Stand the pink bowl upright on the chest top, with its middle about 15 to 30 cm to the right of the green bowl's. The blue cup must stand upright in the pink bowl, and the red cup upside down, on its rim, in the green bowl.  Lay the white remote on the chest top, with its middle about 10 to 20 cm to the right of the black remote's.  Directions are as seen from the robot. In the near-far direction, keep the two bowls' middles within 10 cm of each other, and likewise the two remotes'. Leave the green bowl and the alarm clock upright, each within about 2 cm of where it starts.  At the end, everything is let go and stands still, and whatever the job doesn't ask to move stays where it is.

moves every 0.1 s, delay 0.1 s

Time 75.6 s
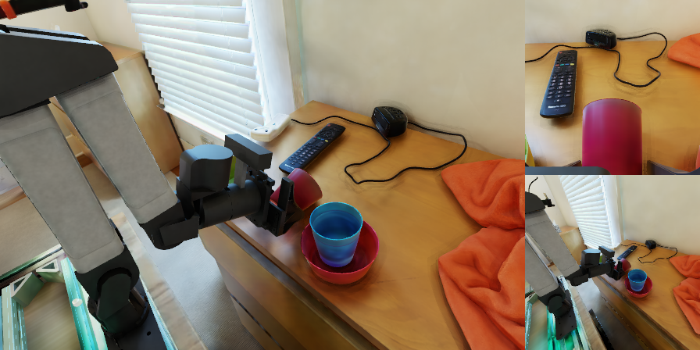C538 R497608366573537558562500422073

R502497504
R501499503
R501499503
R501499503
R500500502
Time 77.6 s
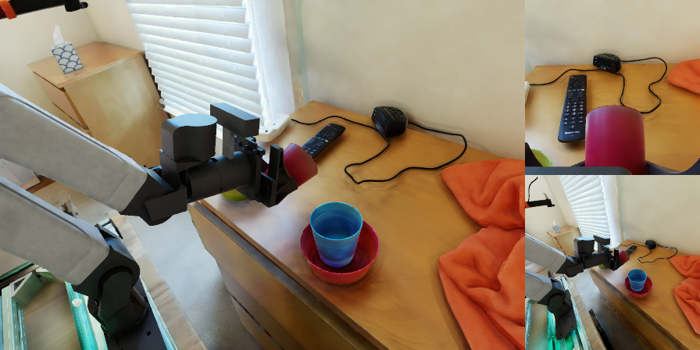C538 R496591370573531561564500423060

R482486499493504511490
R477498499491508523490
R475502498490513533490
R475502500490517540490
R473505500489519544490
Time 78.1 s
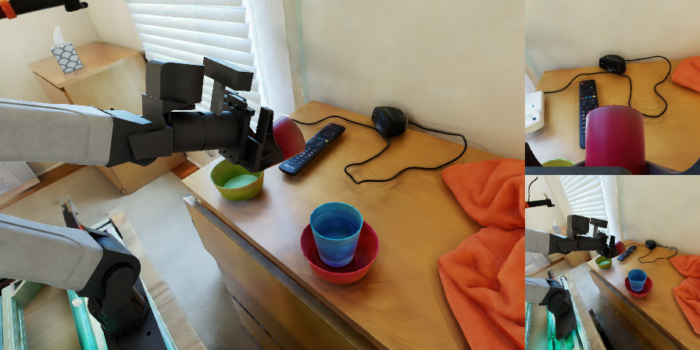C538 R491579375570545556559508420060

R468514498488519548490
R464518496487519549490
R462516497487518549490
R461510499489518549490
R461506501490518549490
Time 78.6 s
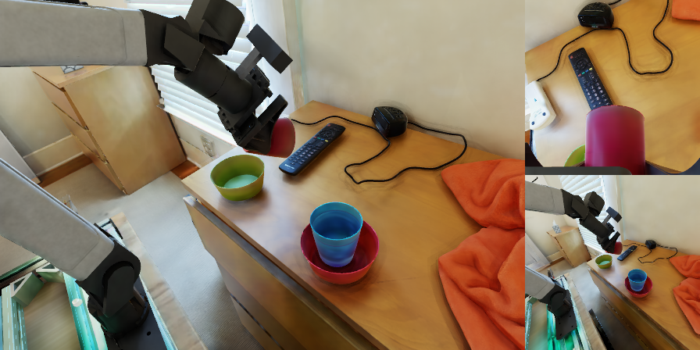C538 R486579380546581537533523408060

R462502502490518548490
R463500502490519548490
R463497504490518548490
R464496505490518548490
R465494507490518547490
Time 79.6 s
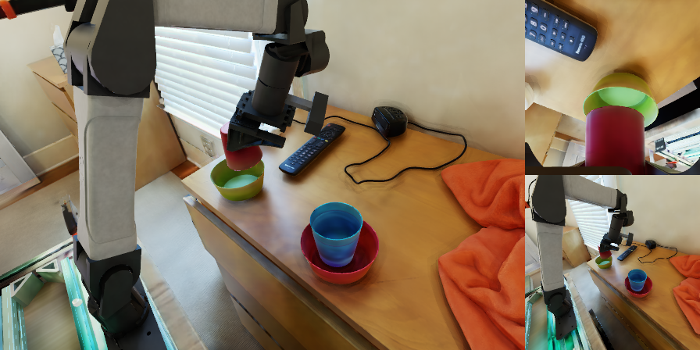C538 R472584390460590516474506404060

R489506504496502506490
R492503501497502504490
R492503500497501504490
R492502500498500504490
R492503500498500504490
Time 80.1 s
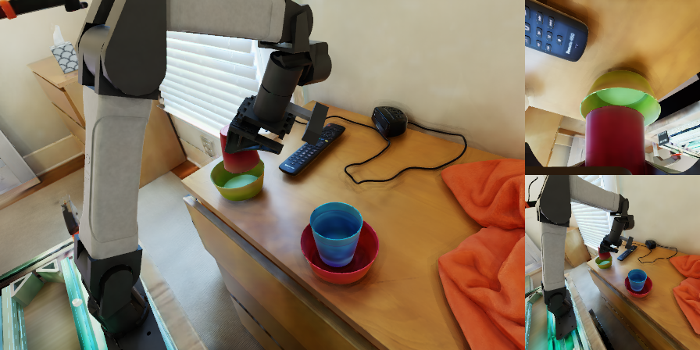C538 R472586390456588516470502405060

R492503500497500503490
R492503500497500503490
R493502499497500503490
R494501499498500502490
R496500499
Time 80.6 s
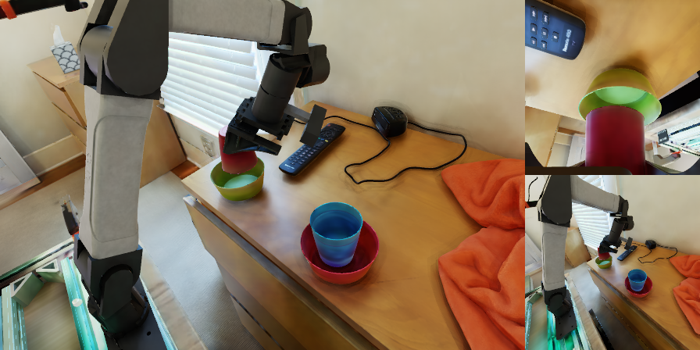C538 R470586391454587515470500405060

R498500499
hold
hold
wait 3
R501505501
R502512503502500498490
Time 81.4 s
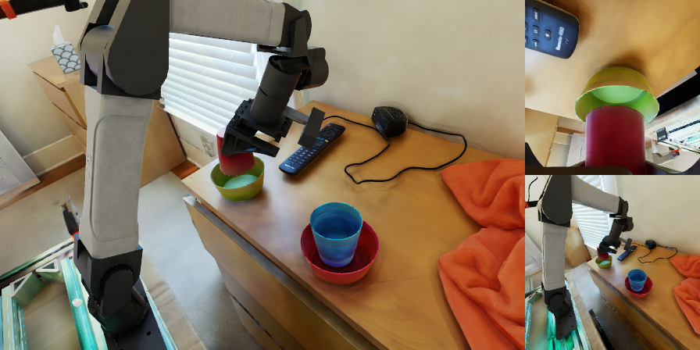C538 R469587390453587514470499405060

R501522502
R501530503502500498490
R502530503502500498490
R504527505503500498490
R505523505502500498490
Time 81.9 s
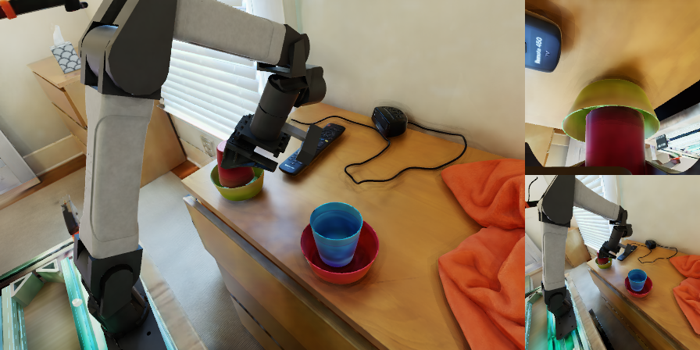C538 R468596389452587513470498405060

R504520504
R504515504
R503511503
R503508503
R502506502
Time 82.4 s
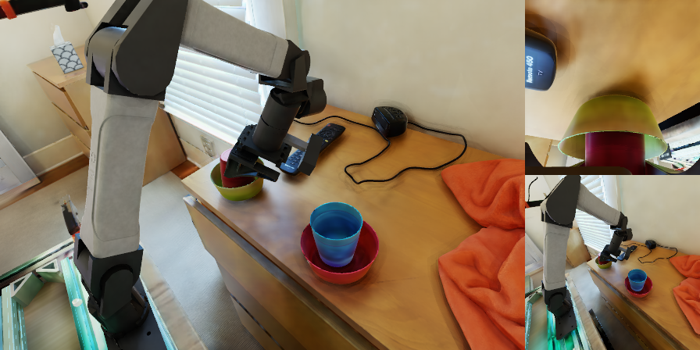C538 R468600389453587514470499405060

R502505502
R502504501
R502504502500500500515
R502503502500500500515
R502503501500500500514
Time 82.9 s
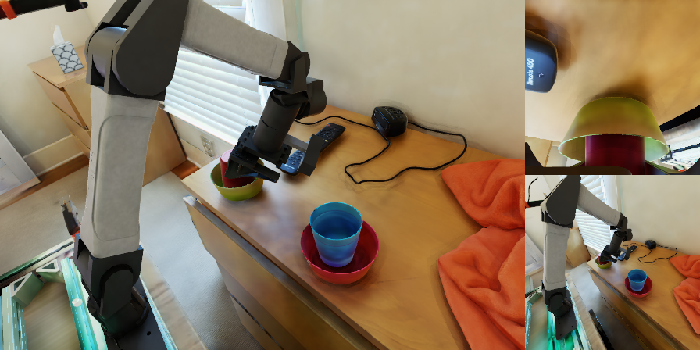C538 R468601389453587514470499405067

R502502502
R502501502
R502500501
hold
hold
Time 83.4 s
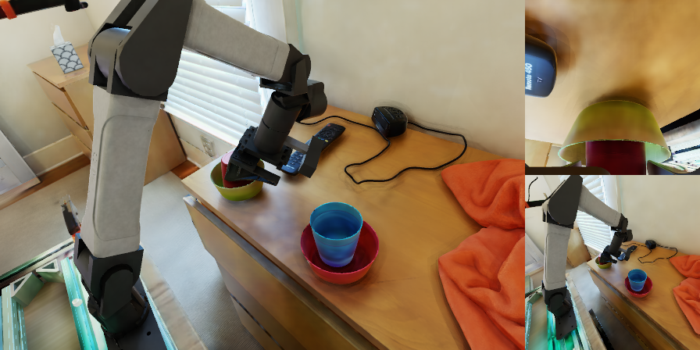C538 R468601390453587514470499405074

hold
R499490499499500501500
R497481497498500502500
R497465496
R497452495498499501500
R502452502501494495500
R505456508504488489500
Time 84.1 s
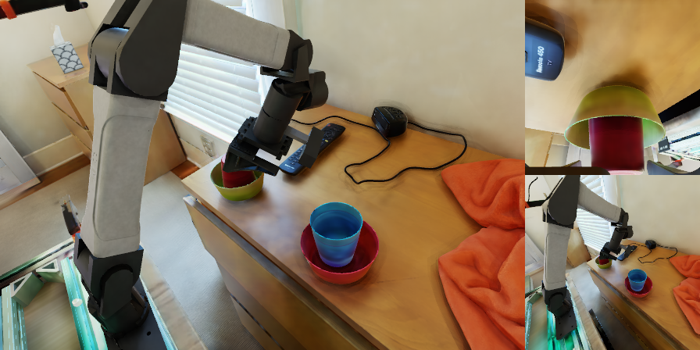C538 R469593391452587513470497405074

R510471518507478479500
R513485525508470473500
R516496531508465469500
R520505533507464468500
R523511533507464468500
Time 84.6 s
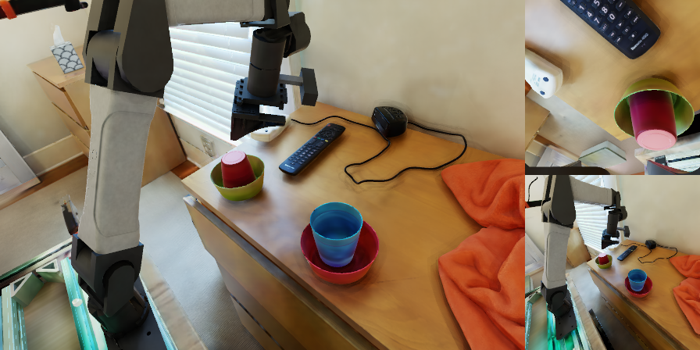C538 R473584403473595514500514401074

R527511534507465467500
R529508536508465466500
R530504540510464465500
R529503542510464465495
R529502544510464464495
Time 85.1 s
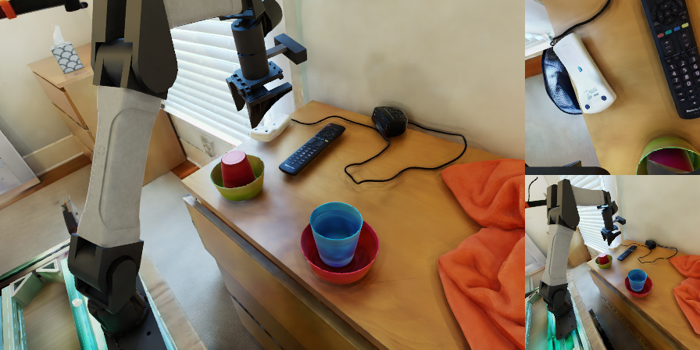C538 R478587419502598520548517414072

R527502541509468467500
R525501538509471470500
R520503525505479478500
R515506514502485484500
R511504504500492490500
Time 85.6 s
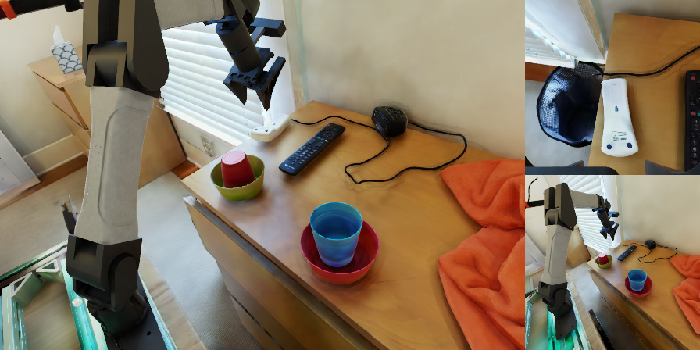C538 R483587434522590537579506439068

R508505499498496494500
R505503497498498496500
R504502497498498497500
R503502497498499497500
R503502497498499497500
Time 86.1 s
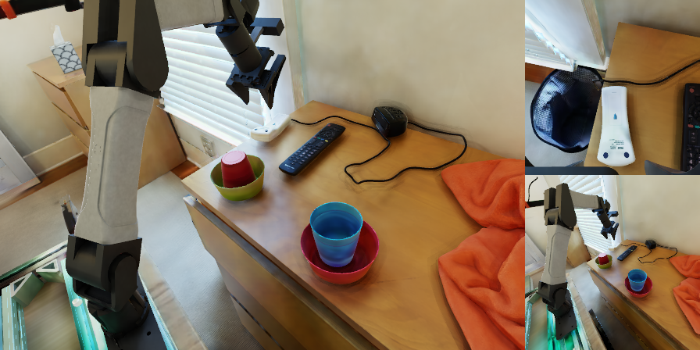C538 R484588435524589539582503443068

R503503497
R501503498
R500502498
hold
hold
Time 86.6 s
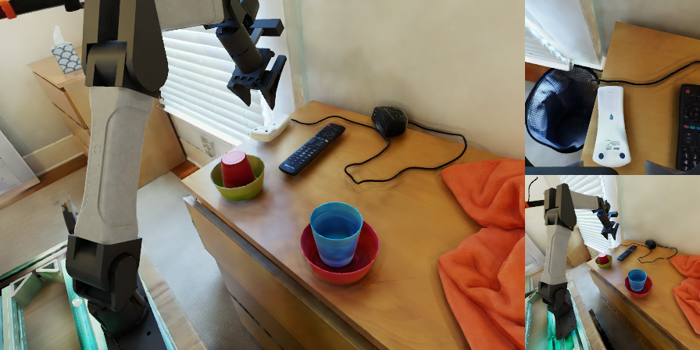C538 R485589434526589538582500443068

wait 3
R502504505
R505510511
R511521521501499501500
R517529530
R516531528
R514528522503499500500
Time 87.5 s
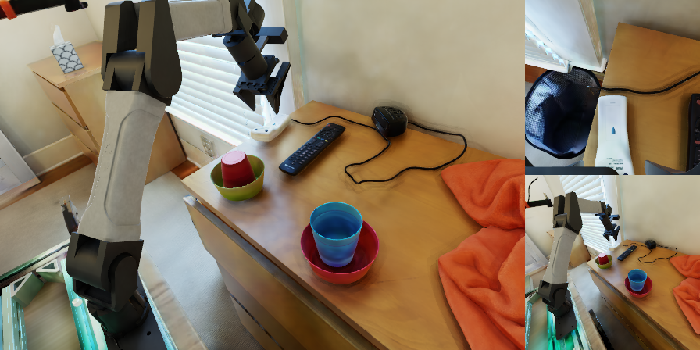C538 R488596440526589537583499444068

R508524512
R507520510504500499500
R505521507
R503523503501500501500
R503519502
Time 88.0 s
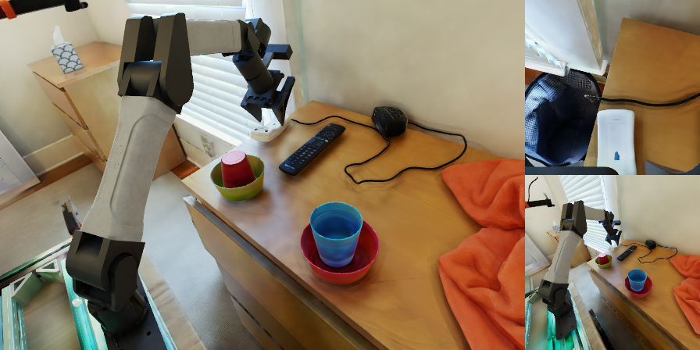C538 R489606444526589538583499445068

R503515501
R502512500
R502509499
R502505500
R502503501
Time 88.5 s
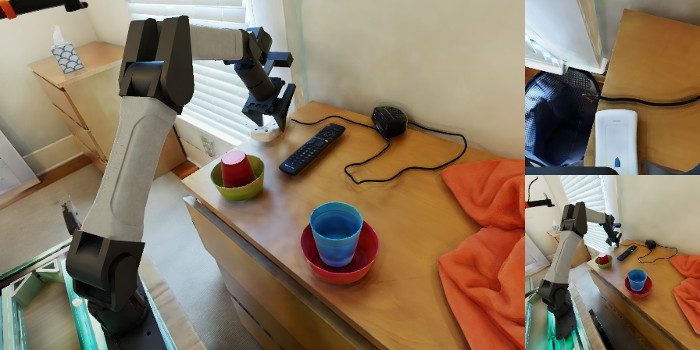C538 R489610444526589538583499445068

R502503500
R502503500
R502503500
R502503499
R502503499
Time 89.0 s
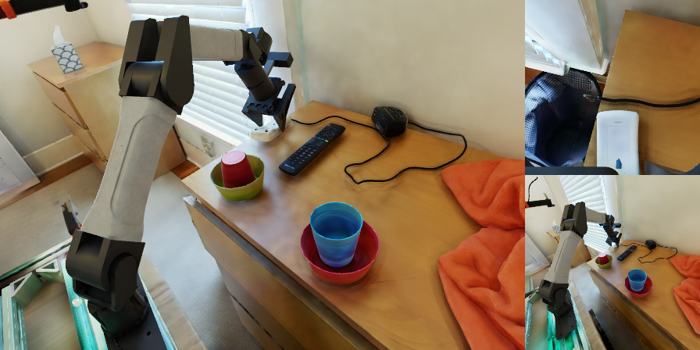C538 R489611444525589539583500445068

R503502499
R502502499
hold
hold
R500497501
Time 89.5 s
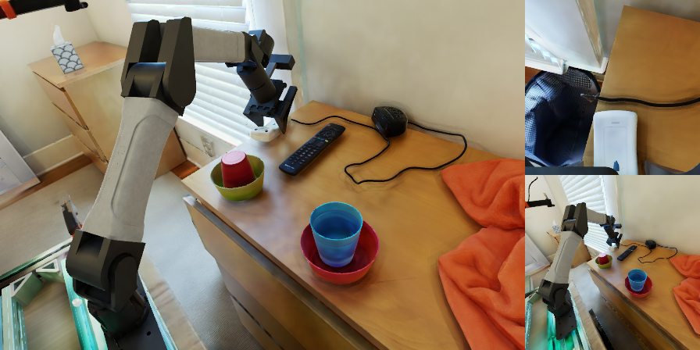C538 R490612444525589538583500445068

R500497501
R500497501
R500497501
R500497501
R500497501
R500497501
R500497501
R500498501
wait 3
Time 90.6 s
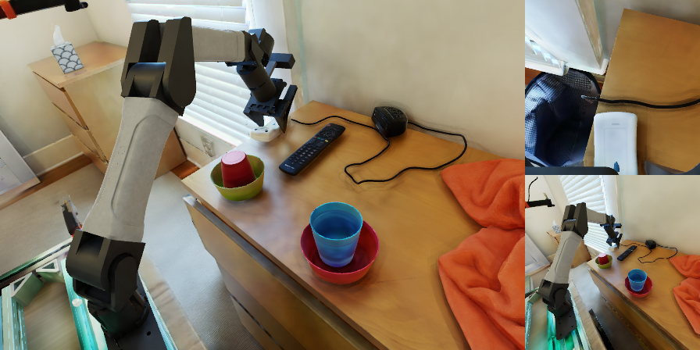C538 R490611444525589539583500445068

hold
R499499499499500500460
R500499499499500500460
R499500500499500500460
R499502500500500500460
R499503500500500500460
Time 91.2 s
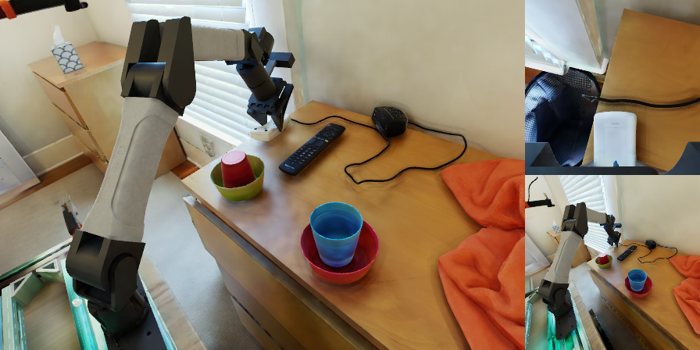C538 R490611444525589538583500445043

R500503499499500500460
R499497498
R498492496498500501490
R499481497
R499471499
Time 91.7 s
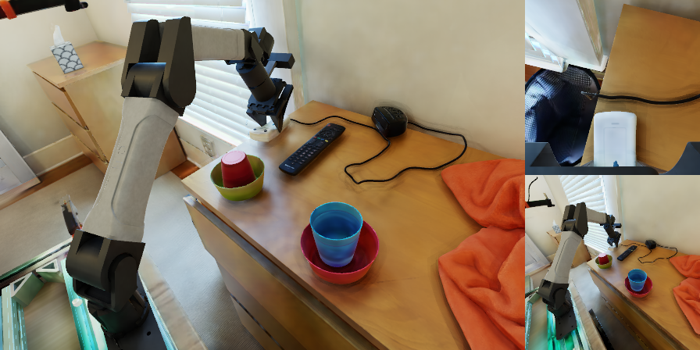C538 R489610443524590536583500445043

R500468501
R499470500
R499478499500500500490
R498488498
R498498495
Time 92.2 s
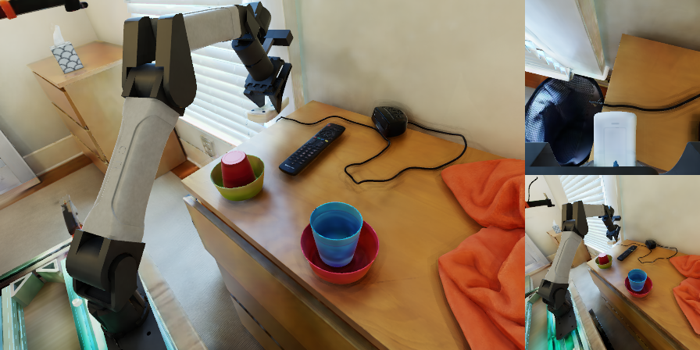C538 R490598445525588539583501445043

R498499497
hold
hold
hold
hold
